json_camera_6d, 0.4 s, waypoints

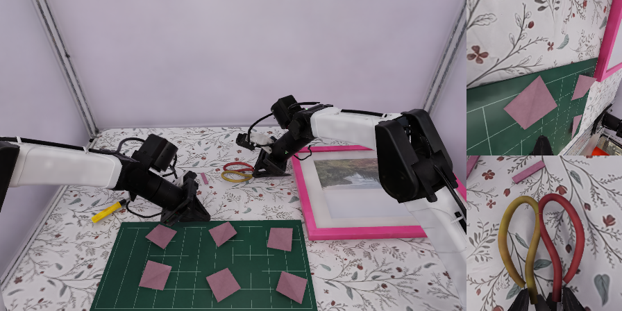R 69 42 870, -56 53 64, 24 -63 74, 27. L -64 143 725, 73 51 45, 68 -59 -43, 0. Camera 635, -5 -77 -64
{"right": {"position": [0.069, 0.042, 0.870], "rotation": [-0.795, -0.563, -0.226, 0.238, -0.632, 0.737], "gripper": 0.027}, "left": {"position": [-0.064, 0.143, 0.725], "rotation": [-0.052, -0.623, 0.780, 0.679, -0.595, -0.430], "gripper": 0.000}}

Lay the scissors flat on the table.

{"right": {"position": [0.053, 0.048, 0.886], "rotation": [-0.765, -0.618, -0.181, 0.316, -0.606, 0.730], "gripper": 0.022}, "left": {"position": [-0.064, 0.143, 0.724], "rotation": [-0.051, -0.623, 0.781, 0.679, -0.595, -0.431], "gripper": 0.000}}
